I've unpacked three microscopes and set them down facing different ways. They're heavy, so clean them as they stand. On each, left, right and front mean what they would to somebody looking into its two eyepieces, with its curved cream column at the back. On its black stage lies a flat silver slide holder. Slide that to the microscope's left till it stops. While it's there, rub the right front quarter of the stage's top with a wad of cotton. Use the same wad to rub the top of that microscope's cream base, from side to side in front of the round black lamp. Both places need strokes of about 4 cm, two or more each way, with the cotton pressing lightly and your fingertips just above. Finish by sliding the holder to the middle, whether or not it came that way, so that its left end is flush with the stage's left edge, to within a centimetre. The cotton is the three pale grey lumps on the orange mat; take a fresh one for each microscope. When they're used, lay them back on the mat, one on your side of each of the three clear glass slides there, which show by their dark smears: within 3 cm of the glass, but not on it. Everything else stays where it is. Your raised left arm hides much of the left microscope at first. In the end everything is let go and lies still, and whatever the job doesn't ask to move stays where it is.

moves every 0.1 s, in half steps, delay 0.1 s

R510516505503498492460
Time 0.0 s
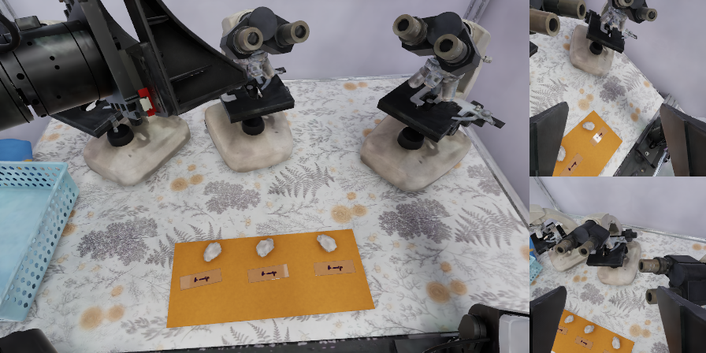C552 R558516333451512586587518547087 L489543320576512564561451437087

R519532511505498482460
R529546516510496475460
R537550518514494467460
R539548517523492461460
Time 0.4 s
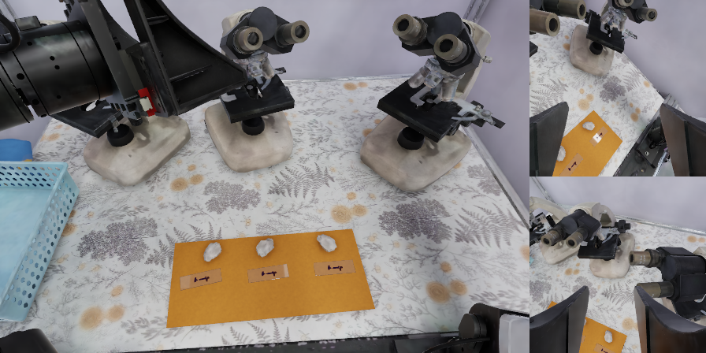C552 R562525336452519586588514546030 L489543320576512564561451437087

R541544517529488456470
R543548519531486452492
R547550523531486448500
R535532520529486456500
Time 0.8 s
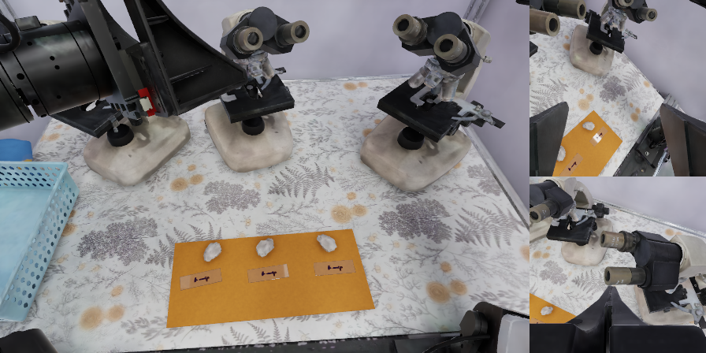C552 R569535339454523586587494548000 L489543320576512564561451437087

R535534520529486456500
R539536521531486454500
R533530518527488460500
R537536520527488458500
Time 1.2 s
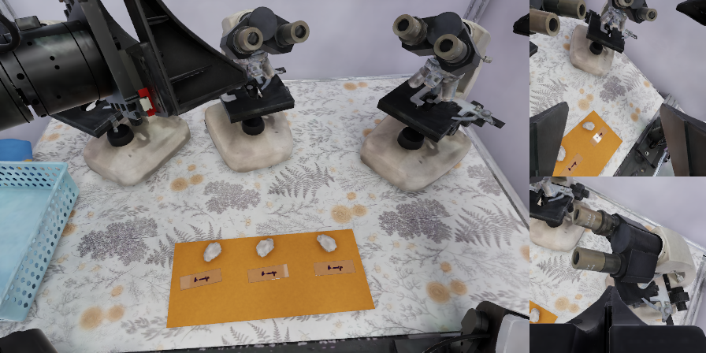C552 R575545341455525586583476551000 L489543320576512564561451437087

R539536523529486456500
R537532520527488462500
R541538521525488459500
R541536523529486456500
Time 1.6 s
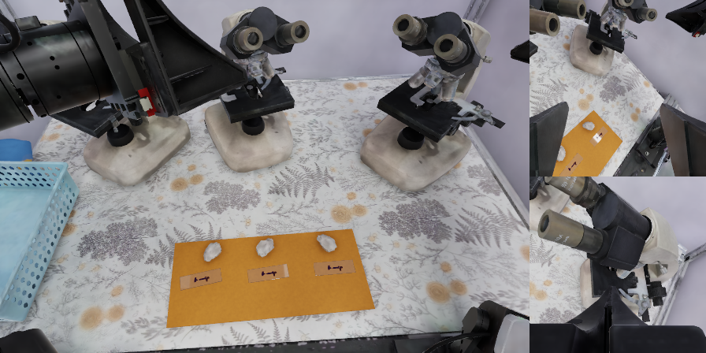C552 R581552344456527586575459552000 L489543320576512564561451437087

R535530520525488461500
R539538521525488459500
R541534523527486456500
R537530520525488461500
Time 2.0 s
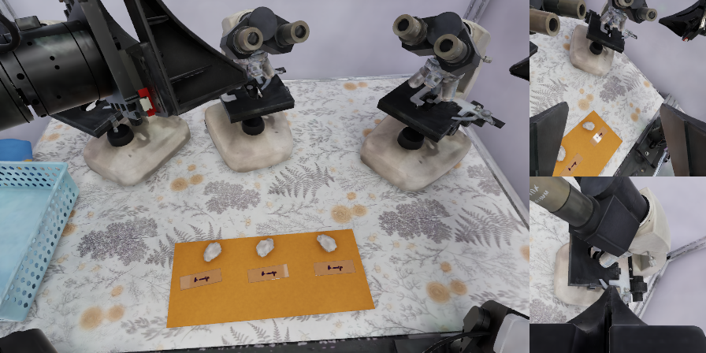C552 R587561347458529586564443551000 L489543320576512564561451437087

R541538521525488457500
R543540525527486456500
R537534522523488461500
R541540525523488459500
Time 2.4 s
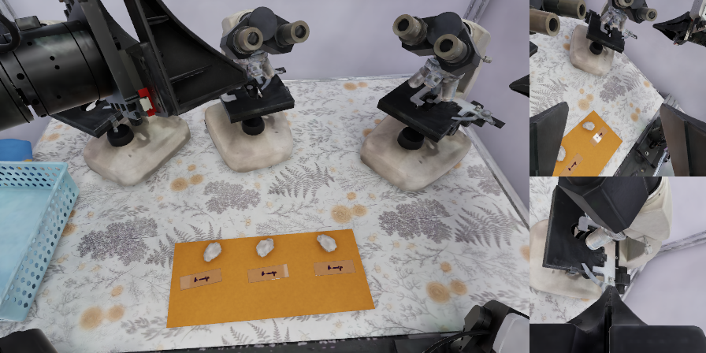C552 R593570349460531586551430549000 L489543320576512564561451437087

R544538527525486455500
R539532521523488461500
R541534521522490463500
R535526520522488463500
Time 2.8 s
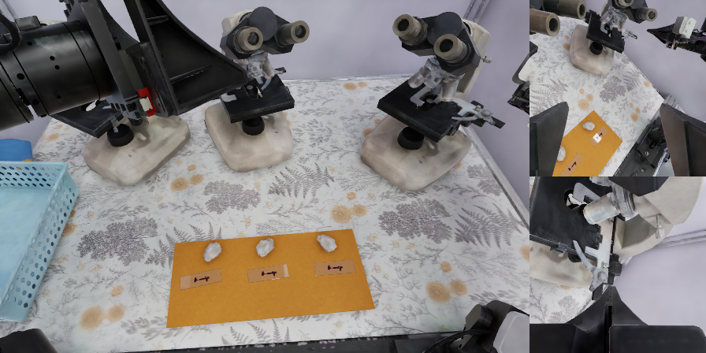C552 R598577352462533586538421547000 L489543320576512564561451437087

R533526520522488465500
R527520518518490471500
R523512516518490475500
R517506511517492479500
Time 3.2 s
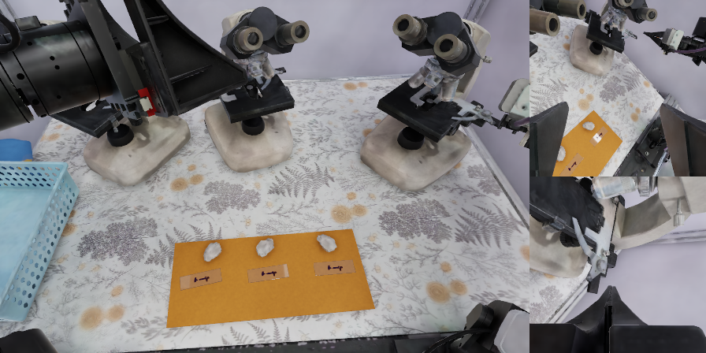C552 R603584354464534587524413543000 L489543320576512564561451437087

R517506509515492481500
R514508507513494485500
R511504509511494487500
R512504507511494489500
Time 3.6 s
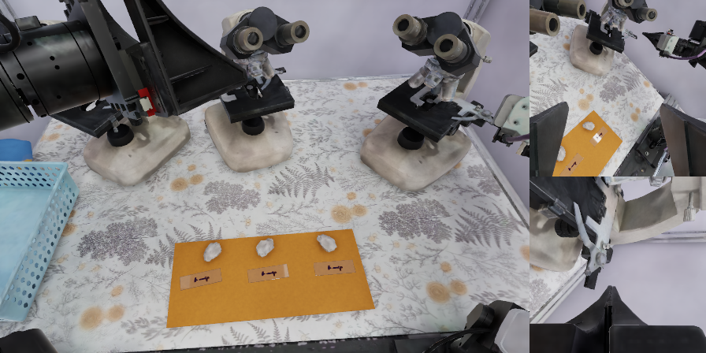C552 R605586355465533588517410541000 L489543320576512564561451437087

R512506507509494489500
R512508505509494491500
R506504502508494495500
R502498502506496496500
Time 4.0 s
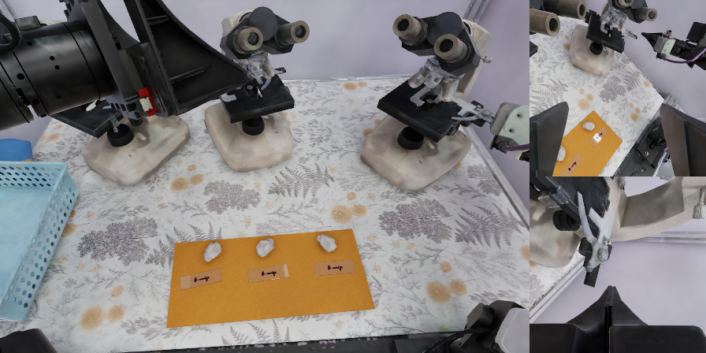C552 R607588356466533588511409539000 L489543320576512564561451437087

R500492500506496498500
R498492502506496498500
R498492500506496500500
R498492500504496500500
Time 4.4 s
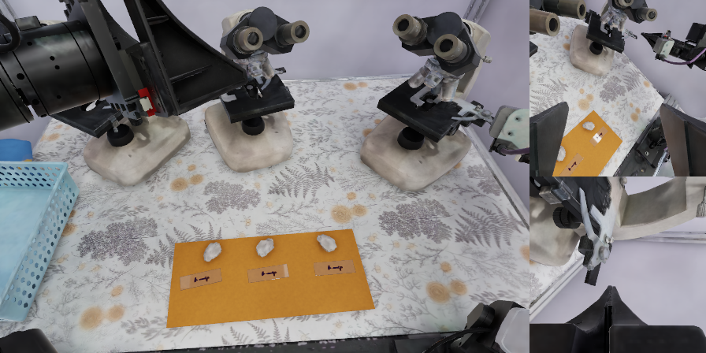C552 R607588356466533588510408538000 L489543320576512564561451437087

R498494500
hold
hold
hold
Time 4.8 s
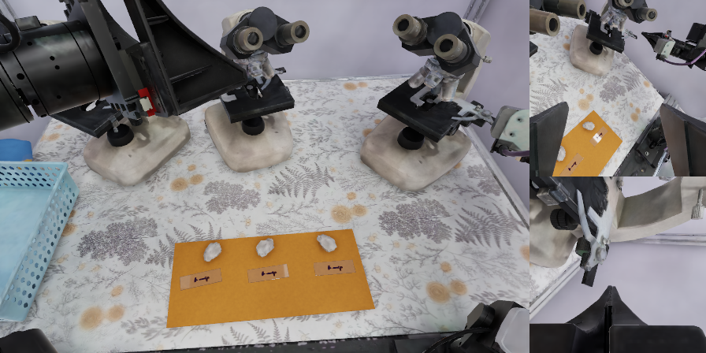C552 R607587356465531588510408537000 L489543320576512564561451437087

hold
hold
R497512508
R493522516
R491532517
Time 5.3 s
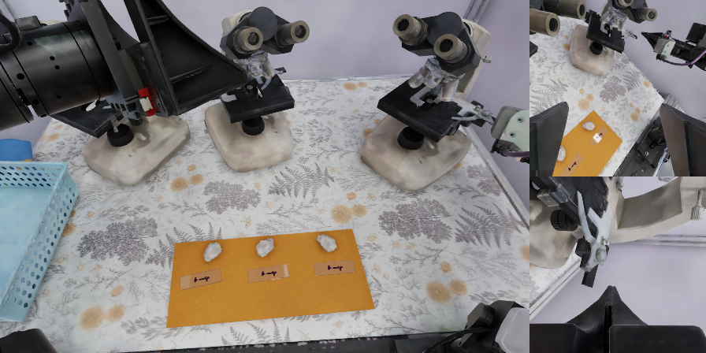C552 R607587356464531588510407536000 L489543320576512564561451437087

R491538515
R495538510
R502534506
R504524504
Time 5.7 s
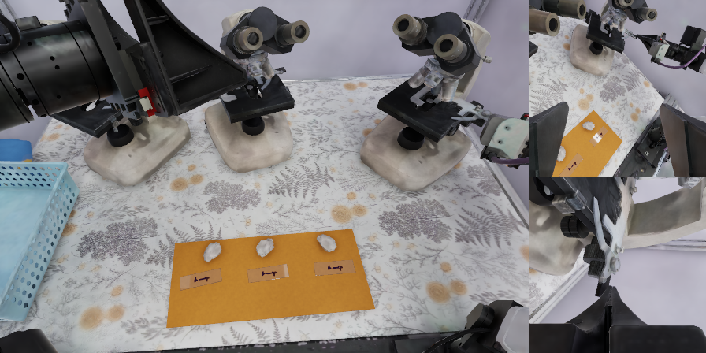C552 R605592358463531587510408537000 L489543320576512564561451437087

R502514504
R491514513498502502500
R481514523496498502500
R472514532496496502500
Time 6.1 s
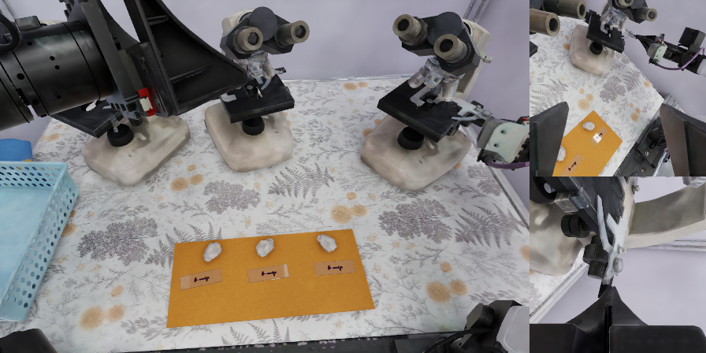C552 R605593359462529588508406534000 L489543320576512564561451437087

R470514534494494502500
R462512536494492504500
R460512537492492505500
R460512537492492507500
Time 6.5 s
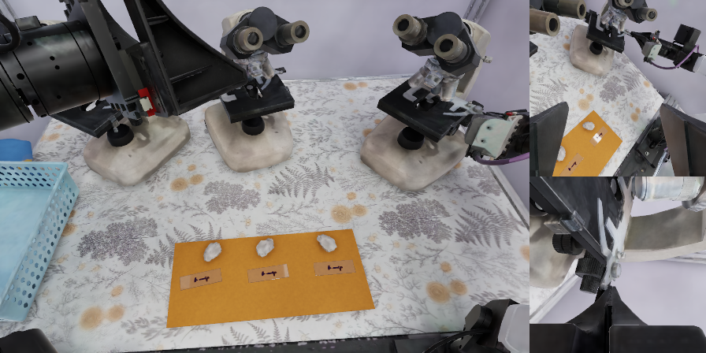C552 R601593364460529587504406533000 L489543320576512564561451437087

R458512537492490507500
R458512535492490507500
R458512535492490505500
R466512526492492505500
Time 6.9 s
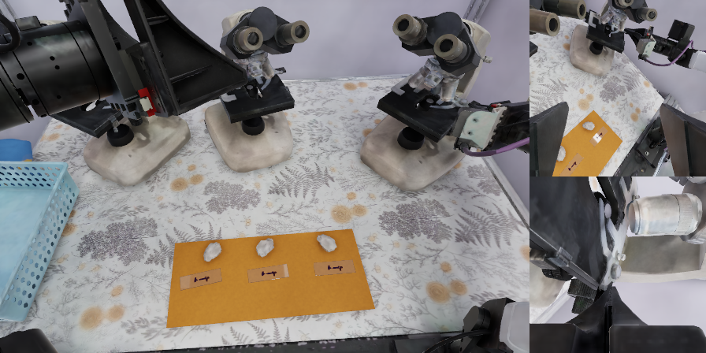C552 R597593370455529584502406533000 L489543320576512564561451437087

R469512522490494505500
R471512518490496507500
R469512520490496507500
R471512516492496507500
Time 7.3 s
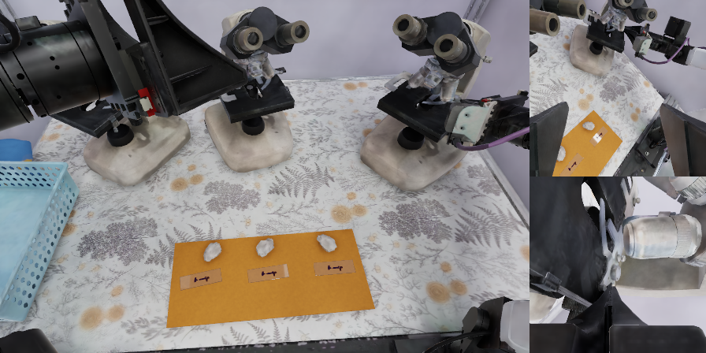C552 R595593373453529583501406533000 L489543320576512564561451437087

R471510516492496507500
R471510514492498505500
R471510516490498505500
R471510518490500505500
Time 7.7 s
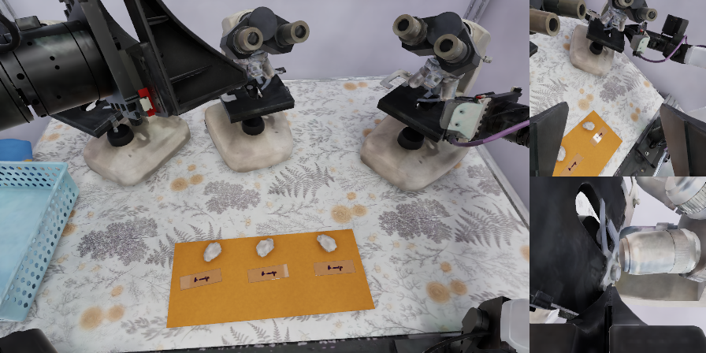C552 R593593375452529583500406533000 L489543320576512564561451437087

R473510512492498507500
R473508508492498507500
R472508506492496507500
R472508506492496507500
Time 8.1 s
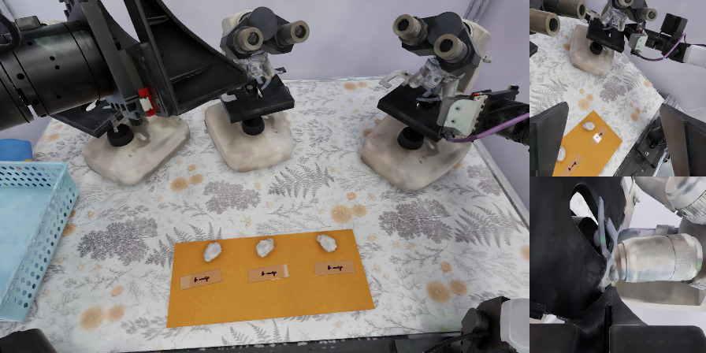C552 R593593376453530583500406534000 L489543320576512564561451437087

R472508506492496507500
R472508506492496507500
R472508504494494508500
R472508502494492508500
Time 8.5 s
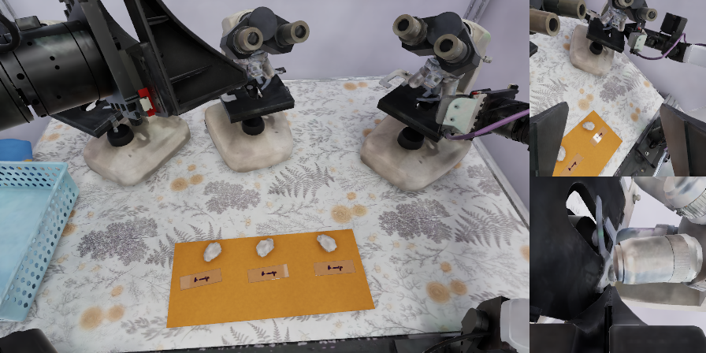C552 R594593376455531584501406535000 L489543320576512564561451437087

R472508500494492508500
R470508500496492506500
R470508498496492506500
R470508498496492506500
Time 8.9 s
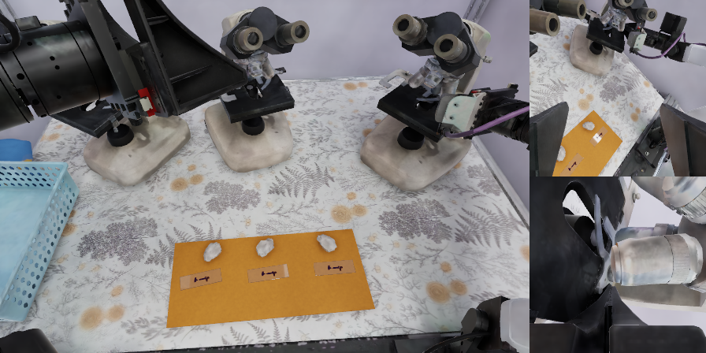C552 R594594377456531584501406535000 L489543320576512564561451437087

R470508498495490508500
R470508498495490508500
R472498494495490508500
R477486490496490506500
R481478487496490506500
R483468483496490506500
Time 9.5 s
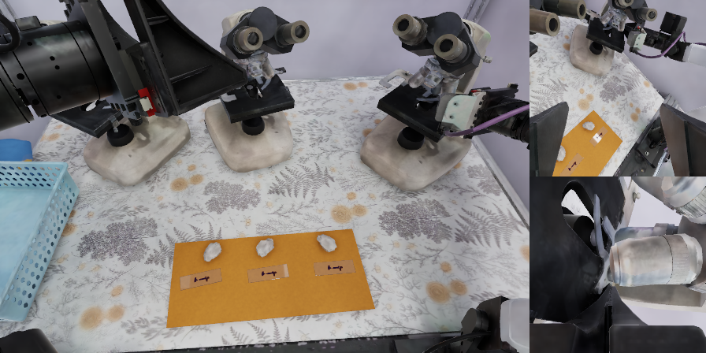C552 R594593377455532584502407537000 L489543320576512564561451437087

R490462473500490506500
R502460466502492504500
R513460459500498500500
R521462457498506496500
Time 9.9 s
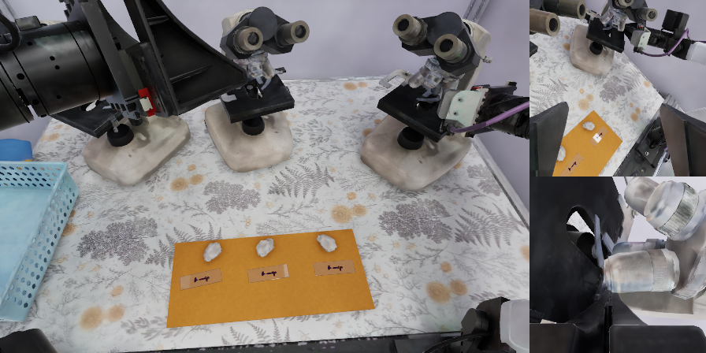C552 R589592373448532579505409541000 L489543320576512564561451437087

R525462455495514492500
R521466453493520490500
R519472453489524487500
R519480453485528487500
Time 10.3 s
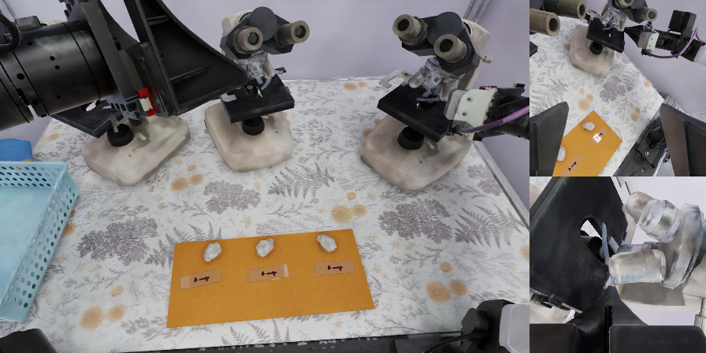C552 R588588367450536579506411545000 L489543320576512564561451437087

R515488453481530489500
R515494453479532491500
R515496453479534491500
R515496455481534489500
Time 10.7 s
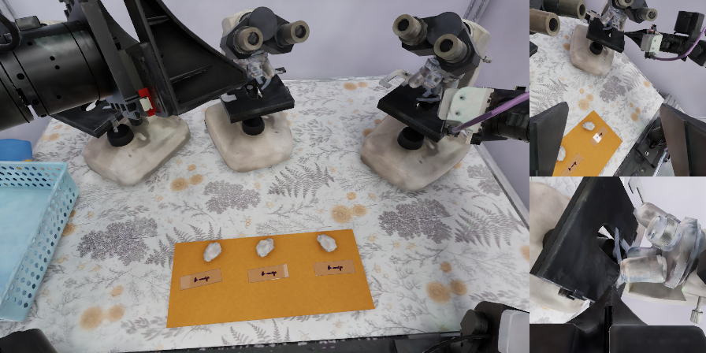C552 R584588360455545577507416553000 L489543320576512564561451437087

R515496455481534489500
R515498457481536489500
R513500455479538489500
R509500452479540489500
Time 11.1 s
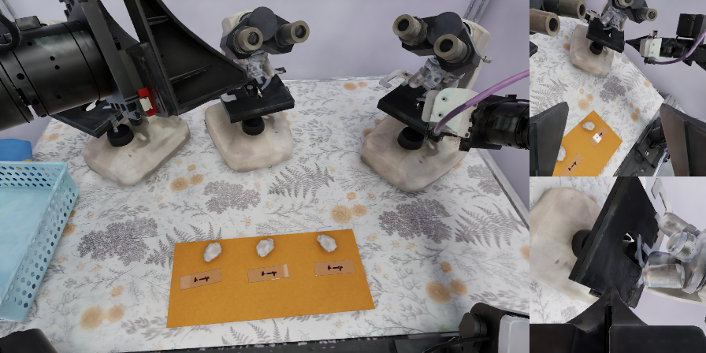C552 R579590354461555574510422562000 L489543320576512564561451437087

R505504448477542488500
R501506446477544486500
R501510448475546486500
R501512452475548486500
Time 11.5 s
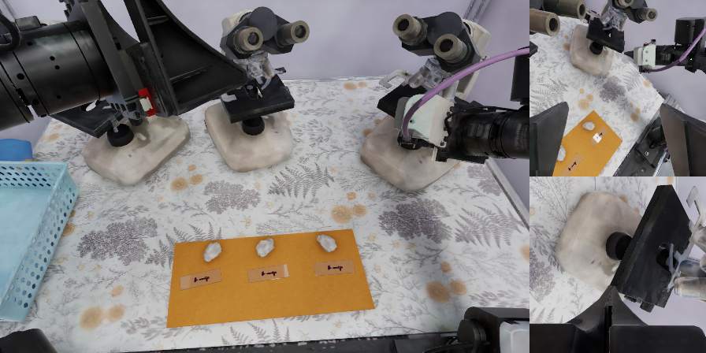C552 R570594346469567568513433573000 L489543320576512564561451437087

R509512460479550487500
R512512467481548487500
R514512475485546489500
R513508481487544489500
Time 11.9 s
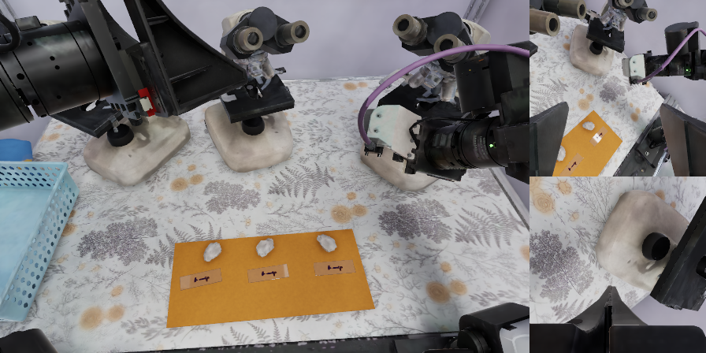C552 R564599338478578559519444581000 L489543320576512564561451437087

R511504487489542489500
R509502491491540489500
R505502492491538489500
R505504492491536489500
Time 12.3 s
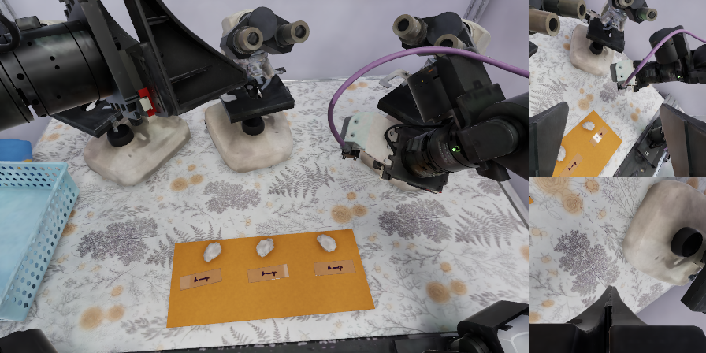C552 R559604334486585551527454584000 L489543320576512564561451437087

R498506494489536489500
R494510494487538489500
R483518491481542489500
R475524488477544488500
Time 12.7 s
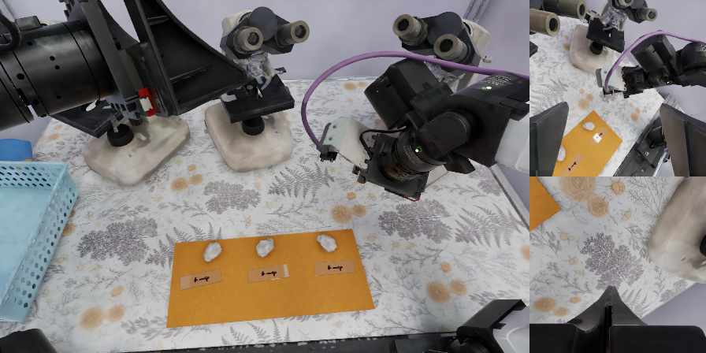C552 R553609331494591540535464587000 L489543320576512564561451437087

R469530486473546488500
R465532484473546488500
R463532482471546488500
R459532481471546490500
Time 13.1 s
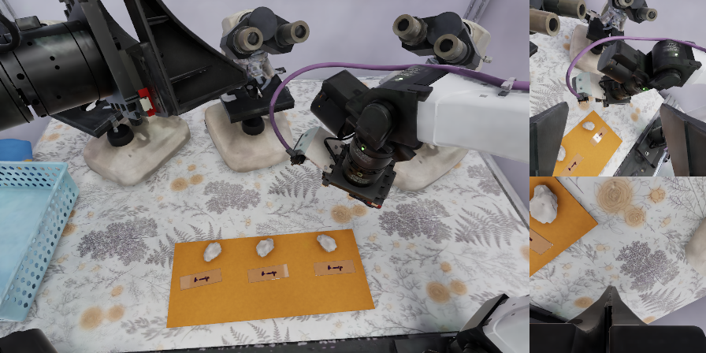C552 R544616327503597522547479586000 L489543320576512564561451437087

R479516489480536493500
R483514489482532493500
R487510491484528493500
R480510495482526493500
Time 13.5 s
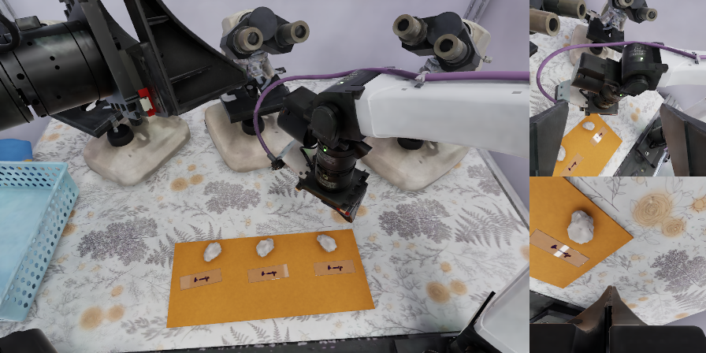C552 R537621324508599508559489580000 L489543320576512564561451437087

R490510497486522493500
R496504498488518493500
R500500500492516494500
R500498504494514494500
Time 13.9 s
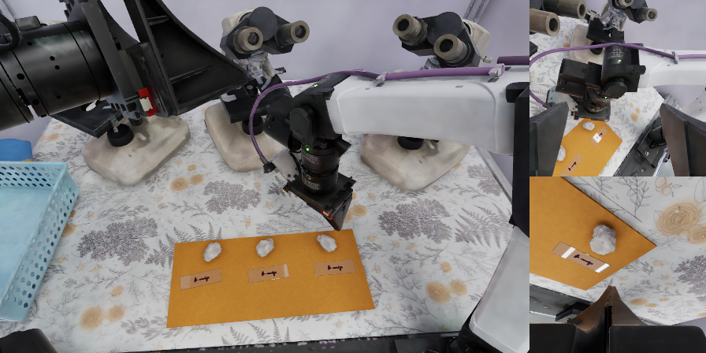C552 R532625322509600498565496576000 L489543320576512564561451437087

R502500504494512494500
R506500504495510492500
R506498506495510492500
R505498508496510494500
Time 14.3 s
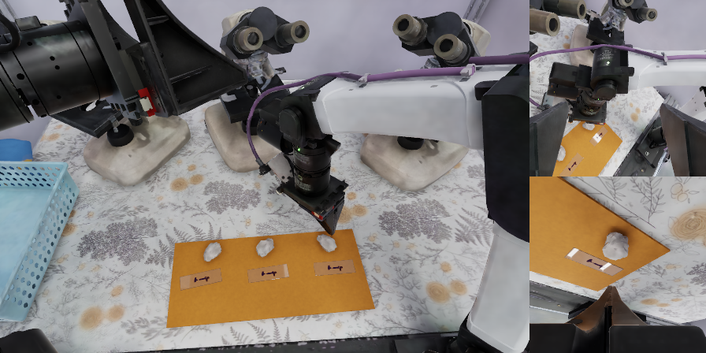C552 R529627321509599493569499573000 L489543320576512564561451437087

R510496507496508494500
R513492509500506494500
R517490511502504494500
R519488513504502494500
